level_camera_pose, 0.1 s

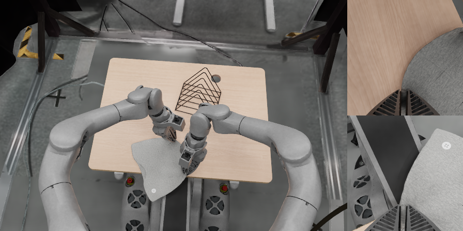R 74 1258 369, -12 95 -29, -88 3 48, 8. L 17 1257 517, 27 96 -8, -38 3 -93, 8. Camera 1300, 1 89 45, 100 -2 0
R518815342488595471412503548008 L504814379527596492462503407008

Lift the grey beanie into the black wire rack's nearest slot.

R518803345496597474411509544000 L503804381535594497468509406000
